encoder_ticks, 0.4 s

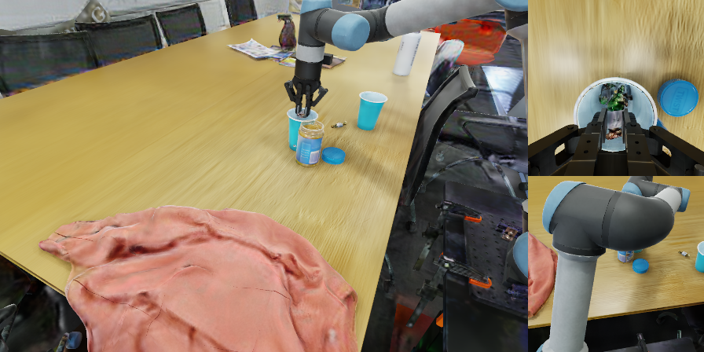R joints -200 -60 84 -114 -90 60, 676 -102 131, 0 0 -100, -99 -17 0, 16. Camera 253 687 536, 46 -66 -60, -80 -60 4
-226,1366,3005,749,1025,2735,16

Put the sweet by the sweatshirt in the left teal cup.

-227,1380,3023,716,1025,2734,31
